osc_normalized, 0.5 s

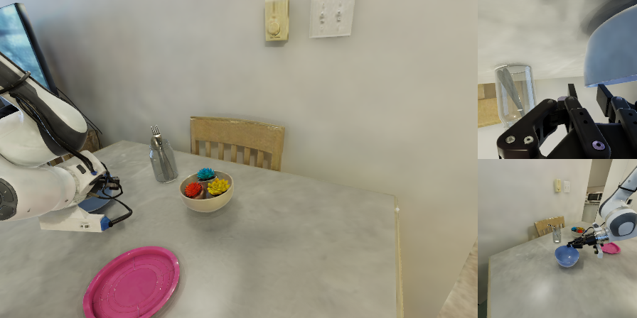R 604 177 84, 73 50 -46, -48 86 17, 30. Camera 288 -466 428, 76 46 -45, 49 -87 -7

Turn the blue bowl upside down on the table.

[0.008, 0.005, -0.004, -0.006, 0.001, 0.004, 1.00]
